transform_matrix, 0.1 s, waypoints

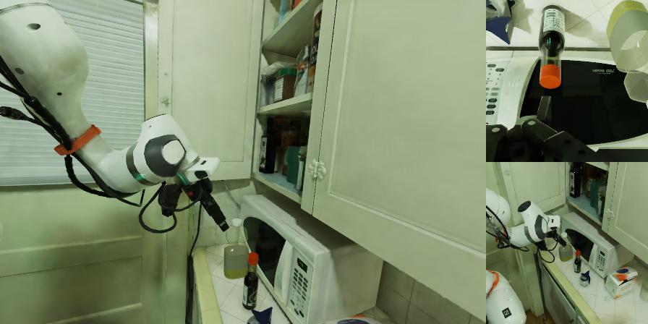R 490 80 266, 51 -17 -84, 34 94 2, 88. Camera 134 -337 525, 71 69 -12, 70 -71 7
matrix: -0.786 0.345 0.513 0.490 0.301 0.938 -0.169 0.080 -0.540 0.022 -0.842 0.266; gripper: 0.088

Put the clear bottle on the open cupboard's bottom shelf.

matrix: -0.725 0.355 0.590 0.524 0.280 0.935 -0.218 0.134 -0.629 0.007 -0.777 0.233
